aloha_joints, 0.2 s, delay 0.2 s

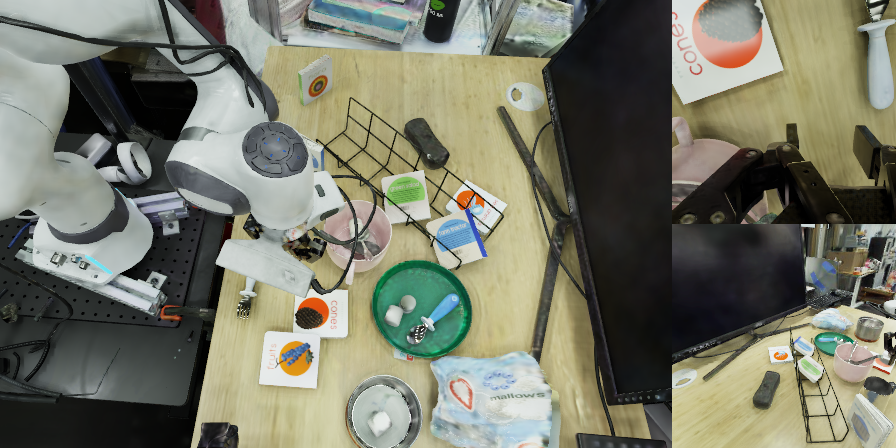R joints 4 -6 -11 -162 7 152 -87, 346 -33 82, -8 6 -100, -96 27 9, 45. Camera 456 -337 797, -3 46 -89, 100 7 0
[0.078, -0.109, -0.197, -2.822, 0.114, 2.647, -1.517, 0.51]

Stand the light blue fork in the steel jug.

[0.111, -0.192, 0.114, -2.975, -0.791, 2.521, -0.610, 0.50]
